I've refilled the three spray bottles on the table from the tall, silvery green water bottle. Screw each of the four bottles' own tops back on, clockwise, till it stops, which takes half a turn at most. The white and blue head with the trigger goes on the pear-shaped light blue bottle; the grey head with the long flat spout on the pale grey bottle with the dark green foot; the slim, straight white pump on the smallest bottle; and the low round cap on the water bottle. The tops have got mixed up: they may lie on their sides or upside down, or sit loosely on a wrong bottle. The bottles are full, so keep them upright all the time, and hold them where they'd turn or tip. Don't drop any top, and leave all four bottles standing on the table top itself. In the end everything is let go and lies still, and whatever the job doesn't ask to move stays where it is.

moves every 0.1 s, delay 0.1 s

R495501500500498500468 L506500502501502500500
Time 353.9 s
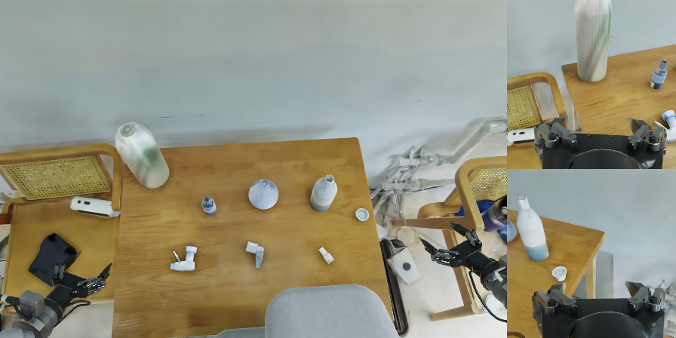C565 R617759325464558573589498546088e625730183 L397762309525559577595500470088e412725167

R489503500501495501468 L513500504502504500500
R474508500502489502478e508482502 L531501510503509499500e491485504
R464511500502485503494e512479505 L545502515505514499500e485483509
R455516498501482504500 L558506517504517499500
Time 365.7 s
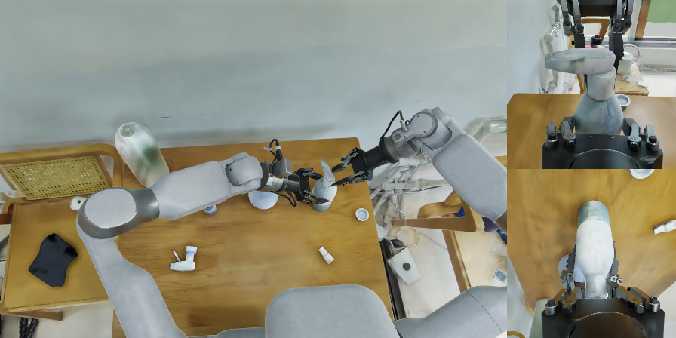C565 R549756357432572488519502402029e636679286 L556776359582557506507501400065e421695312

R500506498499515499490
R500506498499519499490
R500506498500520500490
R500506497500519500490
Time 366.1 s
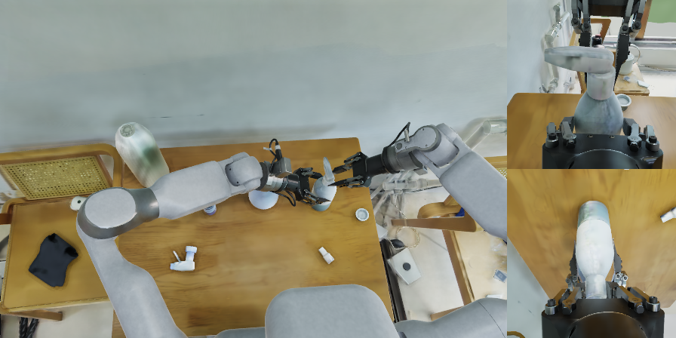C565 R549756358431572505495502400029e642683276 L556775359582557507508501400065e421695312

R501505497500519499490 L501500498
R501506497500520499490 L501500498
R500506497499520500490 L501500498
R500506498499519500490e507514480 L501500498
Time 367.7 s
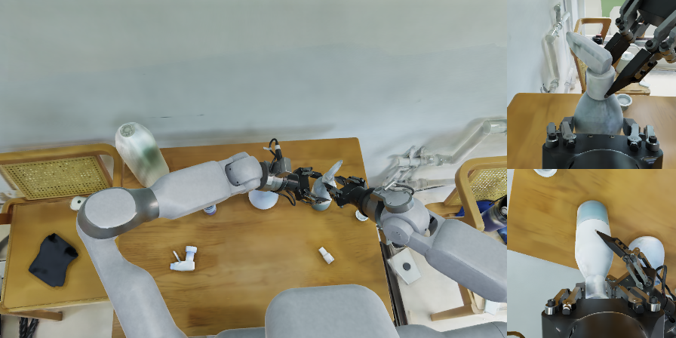C565 R549756359462571559417502445029e649691260 L555776360582557507508501400065e421695312

R501501501500504501490 L501500497
R500501500 L501500498
L501500498
L501500498
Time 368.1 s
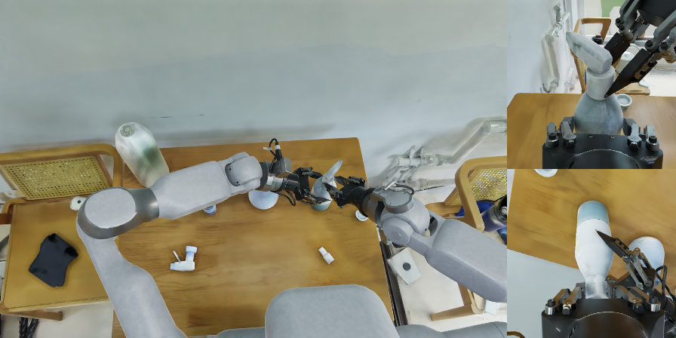C565 R549756359463571560416502446029e649691260 L555776360582557507508501400065e421695312

R500501500500502500490 L501500498
R501501500500504500490 L501500498
R500500500500500500490 L501500498
R500500500500500500490
R501500500
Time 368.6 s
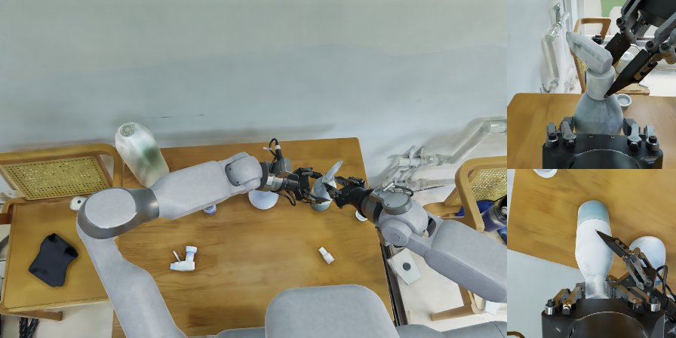C565 R549756359464571561415502448029e649690260 L555776359582557507508501400065e421695312

hold
hold
hold
R500499500500500500528 L500500499500500500524
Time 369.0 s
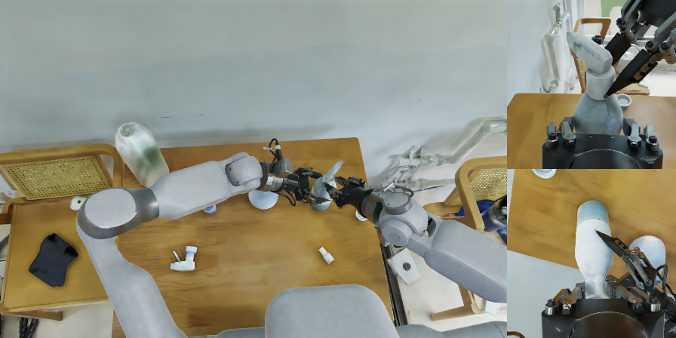C565 R549756359464571561415502448029e649690260 L555776359582557507508501400065e421695312

R500499500500500500528 L500500499500500500524
R500500500500500500523 L500500499500500500521
R500500499500500500507 L498500505501499500506
L498500505
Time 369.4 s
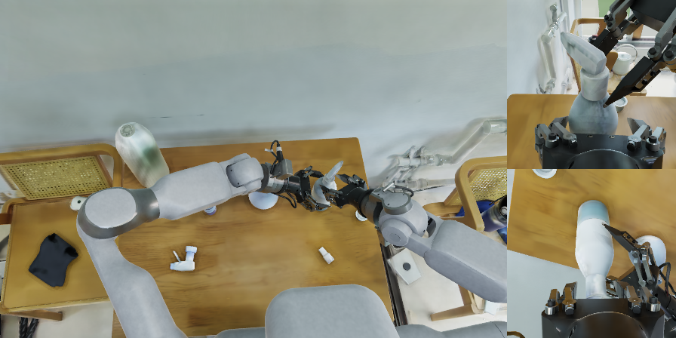C565 R549756359464571561414502448055e649690260 L556775357582557505506500400088e421695312

L498500505
L498500504
L499501502
hold
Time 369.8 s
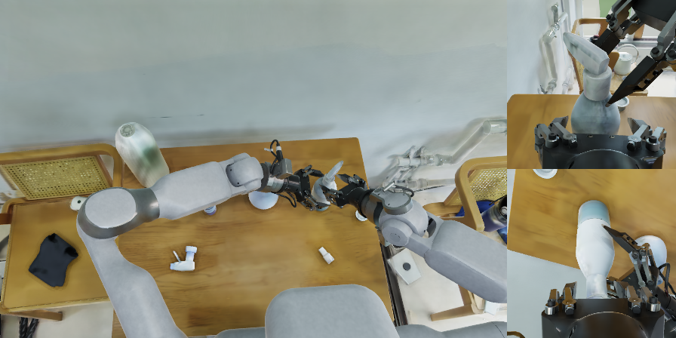C565 R549756359465571561414502448055e649691260 L556775358582557506507501400088e421695312

hold
R501497497 L494496500
R503494495 L489493500
R504490492 L482487499
R505487490500501501500 L477484497
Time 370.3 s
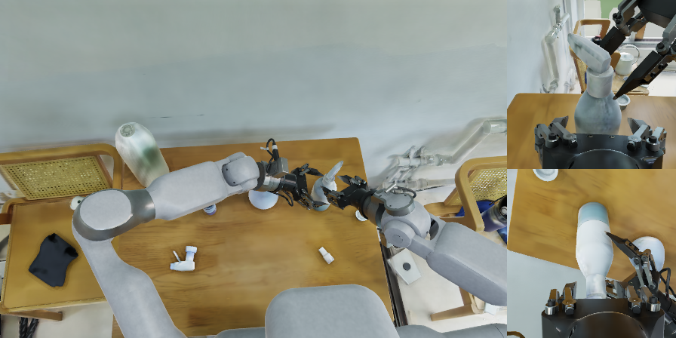C565 R550755357465571561414502448055e650693258 L553774359582556507507501400088e418694310

R505486489497504505500 L474483495500502500500
R505488490495507508500 L474485491501503500500
R503492493491513513500e501508493 L477491486502505501500
R501497494486518518500e501504496 L481495480502508501500
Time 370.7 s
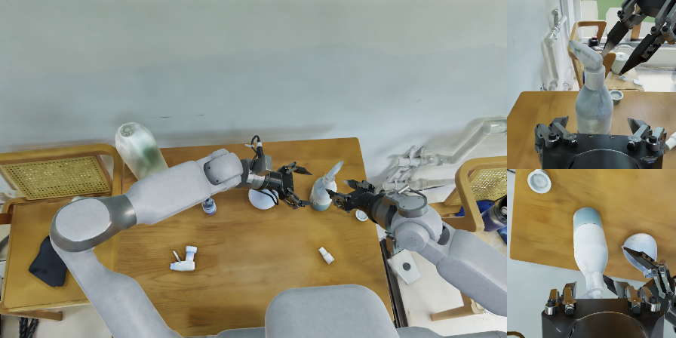C565 R552750352463572559411490456055e652701253 L543768356582557505504502400088e411691304

R504500496483522522500 L486500477502511502500
R505501497481525525500 L488502476503512503500
R506501495480525527500 L494504474503513503500
R507499493479525528500 L497506473503515504500
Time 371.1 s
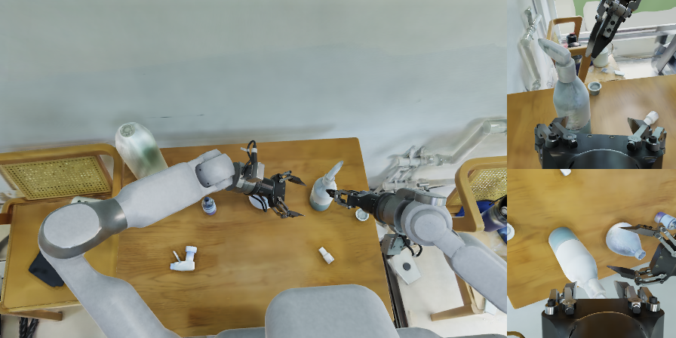C565 R552750349456574551412452494055e652707250 L537768347580559494488506401088e408689301

R508498491478525529500 L503510471503518506500
R509496489478525529500 L508511471504519507500
R510495487477525529500 L511514471503520507500
R511495485476524529500 L513515471502521507500
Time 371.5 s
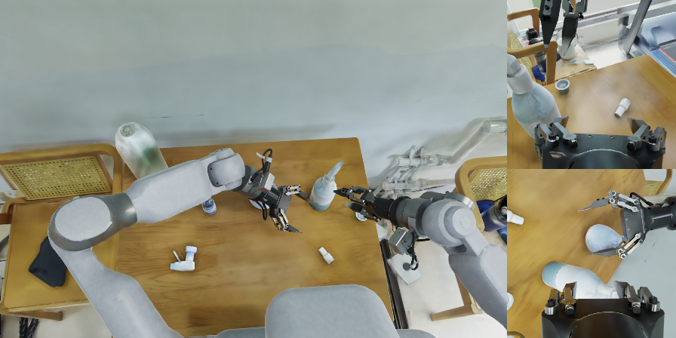C565 R555749343443569544446428543055e650727242 L538772334571566477462508408088e414686305

R511496485475524529500 L514516475502519507500
R510496486475524529500 L514517477501518506500
R509496487475524528500 L512516482499517504500
R508496487475524527500e485518468 L512516486499515503500
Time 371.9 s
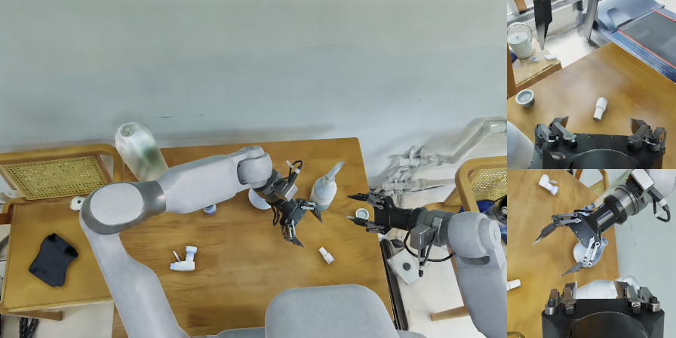C565 R558747337430558542498440580055e643745232 L543778323556573460437505422088e428686313

R506497488476524525500e486510466 L511515493499512502500
R505499488476523523500 L511514494498511501500
R502499489479520520500 L510514497498509500500e519524510
R502498492483517517500e492495472 L510514497498507499500e515526508
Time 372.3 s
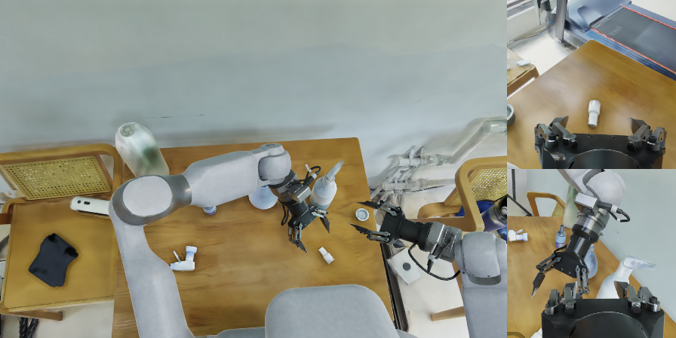C565 R561745332426548547543479588055e637751220 L547785320546573449424502435088e439691319

R500499495489511511500e502477472 L511512495498504499500
R502505496492506505500 L509512493499503500500
R501503497496503502500 L506509493
R501503499e505482491 L504506495e500512501
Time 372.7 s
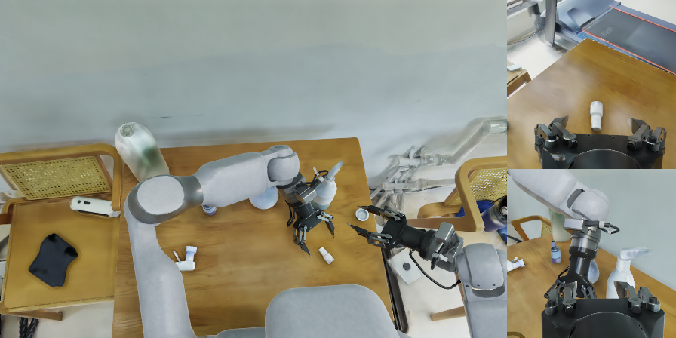C565 R561744330426544551557499582055e636747211 L550789318543572445421501439088e444698321

R500502499e505484494 L502503497e498510501
R500503499 L502500498
hold
hold
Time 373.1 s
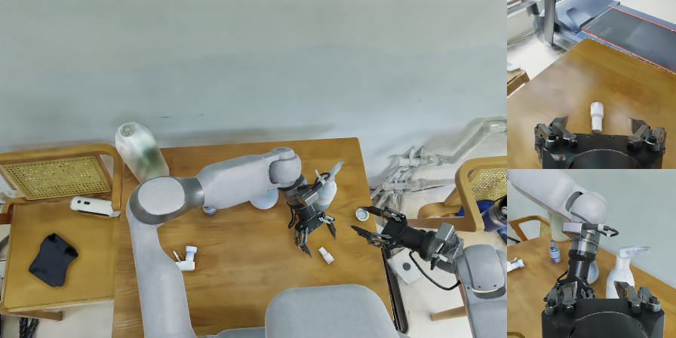C565 R561744330427545552558500582055e637744209 L551791317543572445420501440088e444701321

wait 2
L500500499500500500461
L500500500500500500461
L500500500500500500472
L500500499500500500491
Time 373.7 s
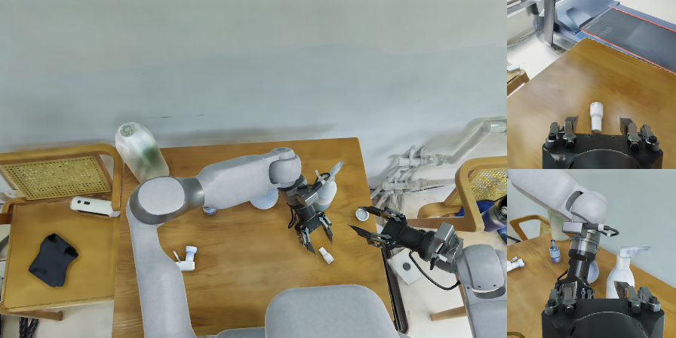C565 R561745330427545551558500582055e638743209 L551791317543572445420501440055e444701321

hold
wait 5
L505507495
L510515489
L510517484
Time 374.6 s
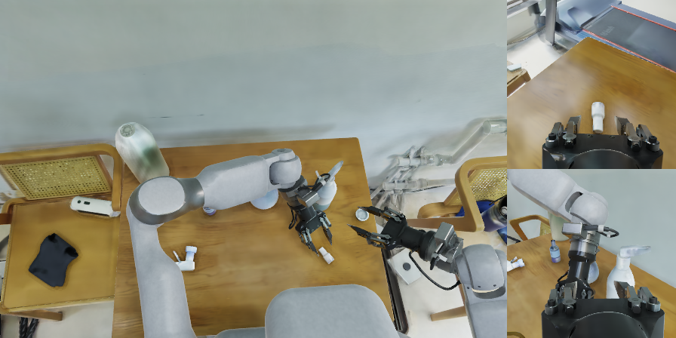C565 R561745330427545551558500582055e638743209 L552792317544572446421502439050e444702321

L508515484e504519502
L505508491e501515501
L504501495
hold
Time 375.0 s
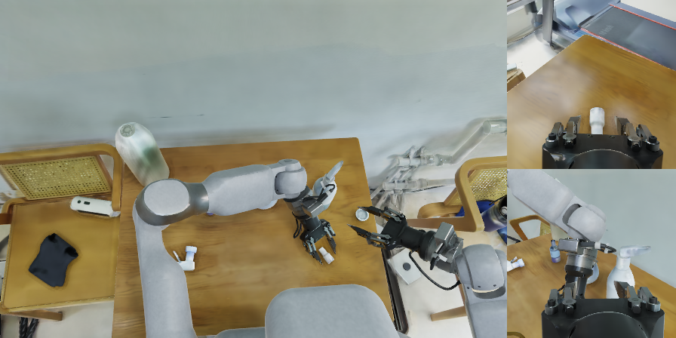C565 R561745330427545551558500582055e638743209 L555797312543572445420501440050e445706322

hold
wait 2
R500500500500500500515 L500500499500501500460
R500500500500500500515 L500500499500501500460
R500500500500500500510 L501500499500500500463
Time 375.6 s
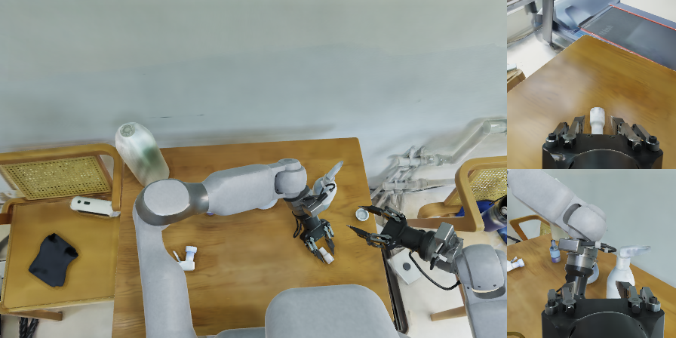C565 R561745330427545551558500582064e638743209 L555797312543572445420501440029e445707322

L500500500500500500481
L500500500500500500481
L500500500500500500481
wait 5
L499495500
L499490500
